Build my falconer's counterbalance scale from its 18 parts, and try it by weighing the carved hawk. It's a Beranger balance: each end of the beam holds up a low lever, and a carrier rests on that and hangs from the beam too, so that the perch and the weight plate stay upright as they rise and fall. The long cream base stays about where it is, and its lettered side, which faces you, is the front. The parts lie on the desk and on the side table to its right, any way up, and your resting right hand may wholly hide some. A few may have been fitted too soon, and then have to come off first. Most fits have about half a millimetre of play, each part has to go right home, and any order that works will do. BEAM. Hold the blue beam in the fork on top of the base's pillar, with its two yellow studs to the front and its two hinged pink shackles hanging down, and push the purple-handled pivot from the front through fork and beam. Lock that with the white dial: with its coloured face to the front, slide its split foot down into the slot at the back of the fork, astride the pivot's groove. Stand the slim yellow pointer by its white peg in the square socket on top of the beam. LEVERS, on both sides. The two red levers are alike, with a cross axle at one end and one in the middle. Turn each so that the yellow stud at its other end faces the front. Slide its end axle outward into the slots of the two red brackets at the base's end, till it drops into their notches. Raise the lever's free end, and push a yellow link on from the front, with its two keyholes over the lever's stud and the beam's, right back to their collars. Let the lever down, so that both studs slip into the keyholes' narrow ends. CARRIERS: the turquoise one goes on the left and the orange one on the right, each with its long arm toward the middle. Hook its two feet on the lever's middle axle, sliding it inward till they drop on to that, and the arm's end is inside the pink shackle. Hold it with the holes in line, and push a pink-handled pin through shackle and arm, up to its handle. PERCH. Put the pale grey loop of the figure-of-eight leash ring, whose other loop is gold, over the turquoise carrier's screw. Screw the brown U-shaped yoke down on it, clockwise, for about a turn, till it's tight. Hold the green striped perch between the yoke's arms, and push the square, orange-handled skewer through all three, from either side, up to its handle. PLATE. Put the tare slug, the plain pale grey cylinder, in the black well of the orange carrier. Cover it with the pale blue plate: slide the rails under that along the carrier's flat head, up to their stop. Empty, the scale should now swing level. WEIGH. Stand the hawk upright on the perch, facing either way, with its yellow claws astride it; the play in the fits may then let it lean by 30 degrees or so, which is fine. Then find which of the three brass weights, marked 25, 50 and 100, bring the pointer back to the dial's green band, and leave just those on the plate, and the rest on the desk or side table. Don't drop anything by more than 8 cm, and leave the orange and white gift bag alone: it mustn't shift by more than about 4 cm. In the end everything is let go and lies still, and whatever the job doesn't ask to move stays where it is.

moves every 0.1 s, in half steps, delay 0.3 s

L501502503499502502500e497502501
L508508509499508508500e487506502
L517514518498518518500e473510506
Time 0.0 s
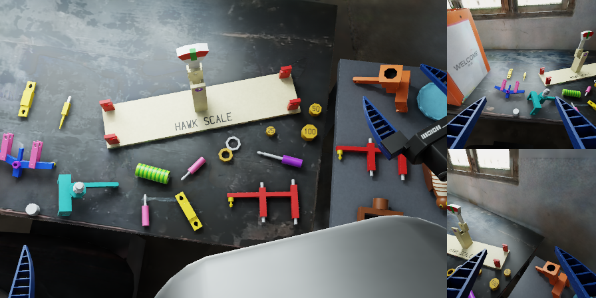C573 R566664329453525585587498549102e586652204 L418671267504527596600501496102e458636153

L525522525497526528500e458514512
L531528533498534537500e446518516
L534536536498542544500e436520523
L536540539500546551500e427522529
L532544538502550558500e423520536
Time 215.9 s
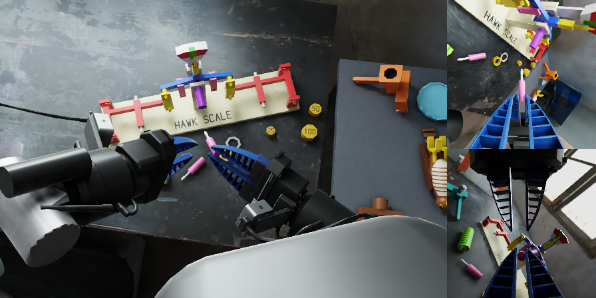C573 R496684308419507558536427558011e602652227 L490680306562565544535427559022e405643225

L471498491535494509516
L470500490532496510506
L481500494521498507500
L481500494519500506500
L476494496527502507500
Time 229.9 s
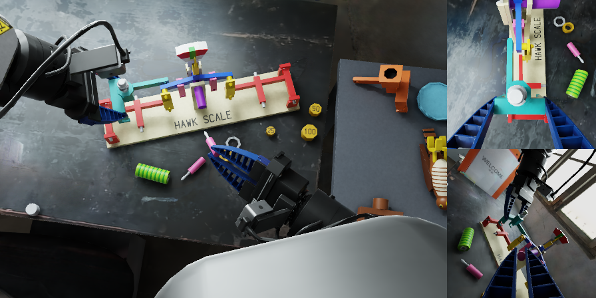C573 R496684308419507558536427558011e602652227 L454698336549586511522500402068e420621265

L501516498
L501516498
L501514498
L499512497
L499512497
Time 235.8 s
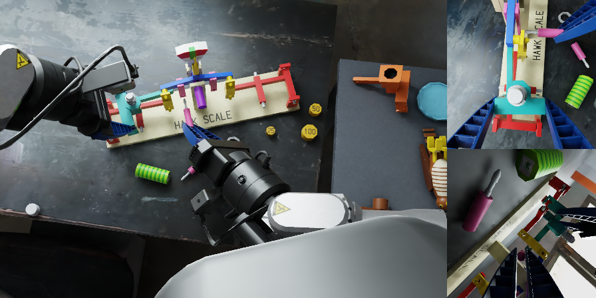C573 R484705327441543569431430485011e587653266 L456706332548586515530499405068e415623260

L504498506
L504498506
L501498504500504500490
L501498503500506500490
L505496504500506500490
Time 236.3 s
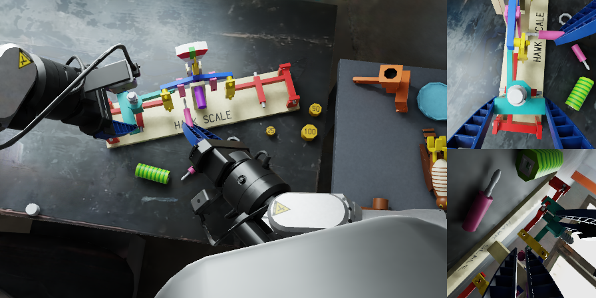C573 R484705327441543569431430485011e587653266 L457706333548586515531499405068e416624261

L506496502500508500490
L506496502501510498490
L505496504501508498490
L507498504
L508496502
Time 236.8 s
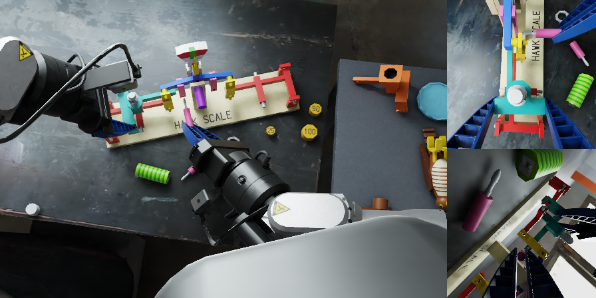C573 R484705327441543569431430485011e587653266 L457706333548587512525499403068e418624263

L508496501
L508498501
L504498501
hold
hold
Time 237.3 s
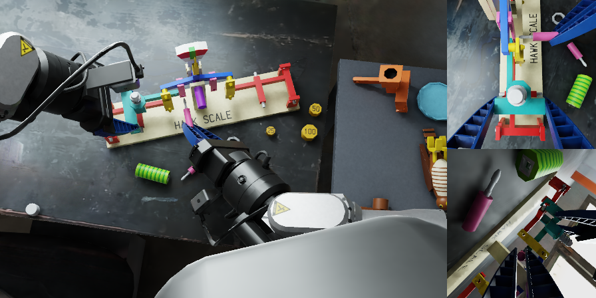C573 R484705327441543569431430485011e587653266 L458705333549586511522499402068e420624264

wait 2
L504500501
L506500502
L510500503
L512500502
L510500501
L508502502
L506506502
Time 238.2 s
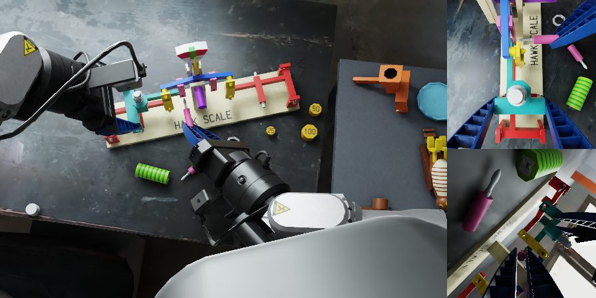C573 R484705327441543569431430485011e587653266 L460705334549586511522499403068e420624264

L504508501
L502510501
L503510499
L501508498
L501506498
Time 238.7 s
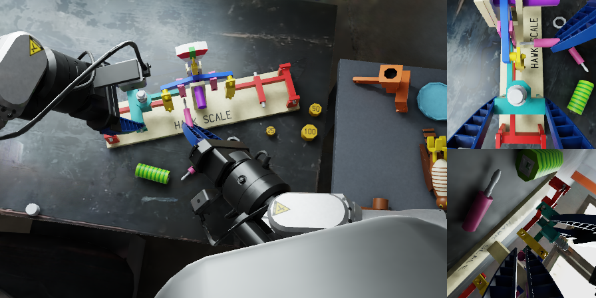C573 R484705327441543569431430485011e587653266 L461706334549586511522499403068e421624265

hold
hold
hold
hold
hold
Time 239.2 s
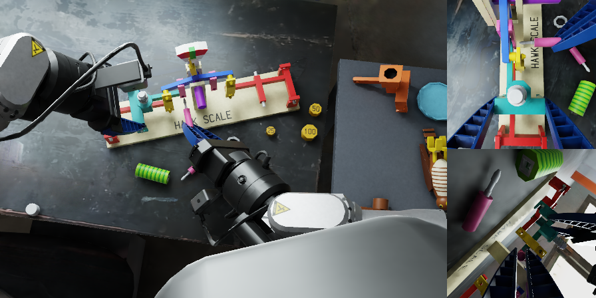C573 R484705327441543569431430485011e587653266 L461707334549586511522500403068e422625265

hold
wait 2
R497502501
R497504503502502501490
R498502508
R500502506
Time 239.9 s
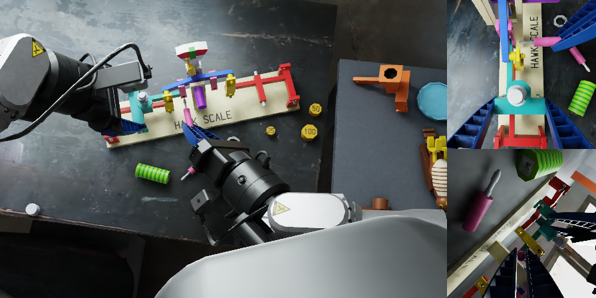C573 R484705327441543569431430485011e587653266 L461707334549586511522499403068e422625265

R501502509
R499500510e494492517
R499498510e496492518
R501500509
R503500511
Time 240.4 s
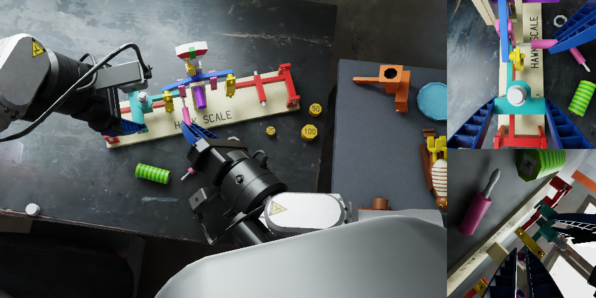C573 R483705328441542569431429484011e585653267 L461707334549586511522499403068e422625265

R503500511
R501498511
R501498511
R500498513
R498498512
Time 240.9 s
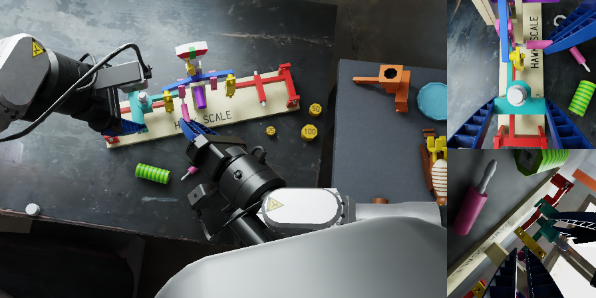C573 R483706330442542569431430484011e585652269 L461707334549586511522499403068e422625265

R499498510
R499498510
R499498510
R499498510
R499498510
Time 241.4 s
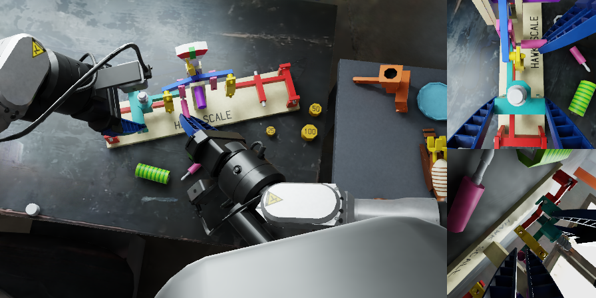C573 R483705332442542570431430484011e584652270 L461707334549586511522500403068e422625265

R499498510
R499498508
R501498504
hold
hold
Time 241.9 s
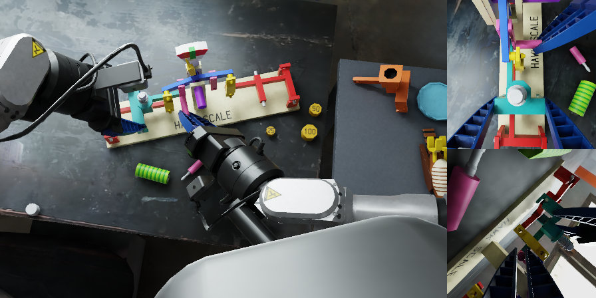C573 R482706334442542569431430484011e583652271 L461707334549586511522500403068e422625265

hold
hold
R501500503500502500514
R501500503500502500510
R501500503500500500507
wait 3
R507496492
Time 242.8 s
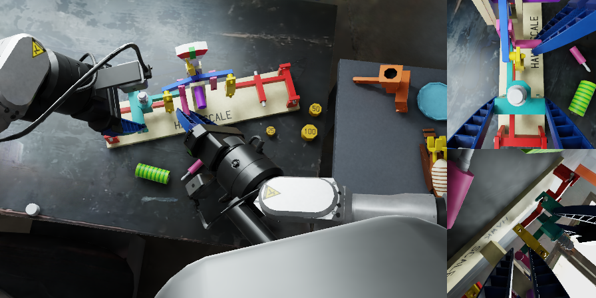C573 R482705334442542570431429485021e583652271 L461707334549586511522500403068e422625265

R511492485
R516484476
R519480473
R516472476
R512468481
R507462485
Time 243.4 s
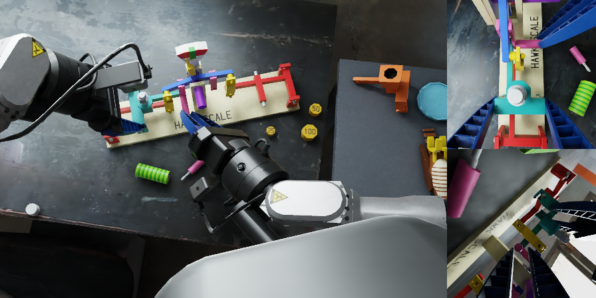C573 R485702332442542570431429485021e586651271 L461707334549586511522500403068e422625265

R504460487e512474527
R501472492e507480525
R497488497
hold
hold
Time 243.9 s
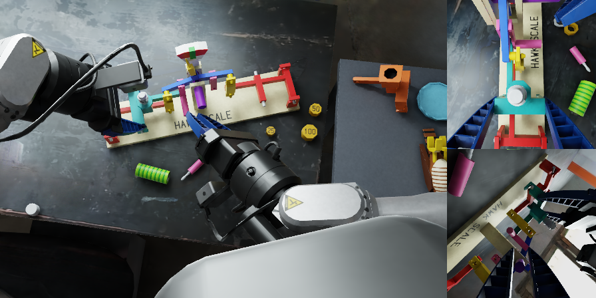C573 R487694329442542570431429485021e591647272 L461707334549586511522500403068e422625265

hold
L500500500500500500514
L500500500500500500510
L500500500500500500508
hold
L500500500
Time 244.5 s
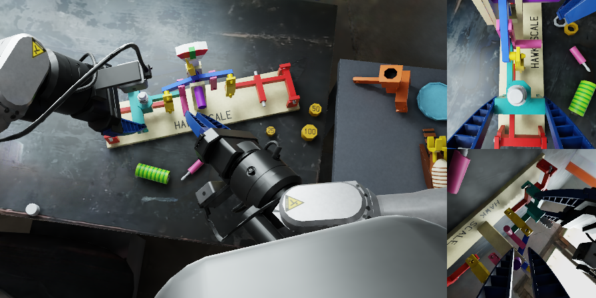C573 R487694328442542570431429485021e591646274 L461707334549586511522500403068e422625265

hold
L494490500
L488480498
L478462497
L473450498
L480464502
L492486504
